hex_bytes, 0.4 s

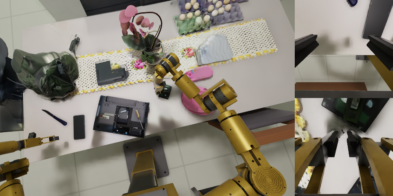R 60 1028 253, 0 100 0, 22 0 -97, 18. L -578 918 -80, 2 100 2, 97 -2 24, 91. Camera 1052, 0 98 19, 100 0 0

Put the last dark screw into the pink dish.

805805835800800800CDF800800800800800800000
